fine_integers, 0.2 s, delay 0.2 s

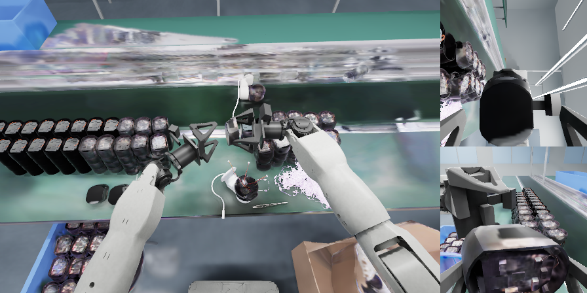R 579 21 275, 1 100 -2, 100 -1 0, 86. L 559 85 285, 67 -75 0, -1 0 100, 89. Base. Head 0 58. Camera 160 60 834, 54 1 -84, 0 -100 -1
57922,2118,27506,-12230,-12203,-12079,8565,55851,8460,28495,14970,5654,5762,8851,0,0,0,0,10111

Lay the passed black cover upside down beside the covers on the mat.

57937,2084,27894,-12184,-12202,-12114,6830,55986,8468,28487,14958,5684,5783,8980,-1,0,6,1,10112
